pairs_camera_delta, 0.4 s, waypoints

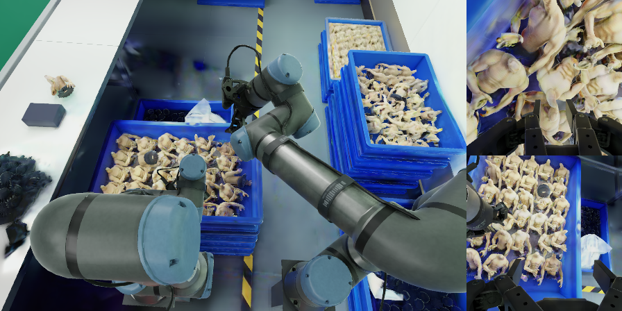R -21 -119 908, -48 27 83, -4 -96 29, 87. L -143 126 1070, -10 32 94, -66 -73 17, 33. Camera 1600, 0 -50 -87

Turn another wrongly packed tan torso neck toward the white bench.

R: position x=+0 y=+0 z=+0 grip=+1 | L: position x=-3 y=+8 z=+25 rotation rx=+0.3 ry=+0.9 rz=+0.1 grip=-1
